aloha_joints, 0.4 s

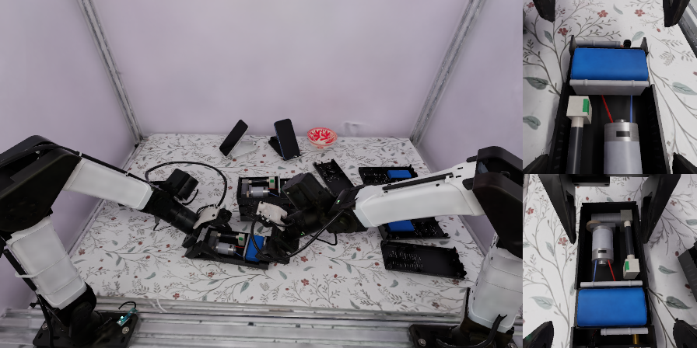R joints 59 104 59 -2 -17 -16, 199 19 76, 11 71 -70, 99 -15 0, 93. L joints -30 99 42 -10 48 57, 213 133 34, -14 -77 -63, -99 14 4, 93. Camera -186 2 643, 74 4 -67, 4 -100 -1
[-0.519, 1.735, 0.737, -0.180, 0.829, 0.988, 0.99, 1.025, 1.811, 1.032, -0.036, -0.292, -0.272, 0.99]

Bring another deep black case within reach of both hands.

[-0.518, 1.763, 0.702, -0.083, 0.830, 0.989, 1.00, 1.025, 1.811, 1.032, -0.036, -0.292, -0.272, 1.00]
